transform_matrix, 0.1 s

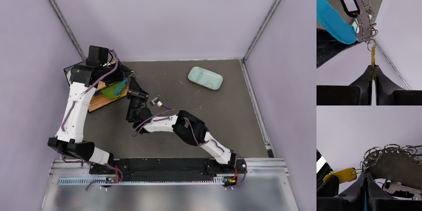R 347 154 302, 97 -19 18, 23 30 -92, 2. L 345 165 359, 59 -30 -75, 80 21 55, 4. Camera -165 16 960, 49 3 -87, 0 -100 -3
right matrix: -0.118 0.233 0.965 0.347 -0.935 0.302 -0.187 0.154 -0.335 -0.924 0.183 0.302; gripper: 0.002
left matrix: 0.004 0.804 0.594 0.345 0.931 0.214 -0.296 0.165 -0.366 0.554 -0.748 0.359; gripper: 0.004

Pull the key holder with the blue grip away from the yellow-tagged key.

right matrix: -0.131 0.226 0.965 0.347 -0.935 0.296 -0.197 0.152 -0.330 -0.928 0.173 0.300; gripper: 0.000
left matrix: 0.010 0.806 0.592 0.345 0.929 0.212 -0.304 0.164 -0.371 0.553 -0.747 0.358; gripper: 0.000
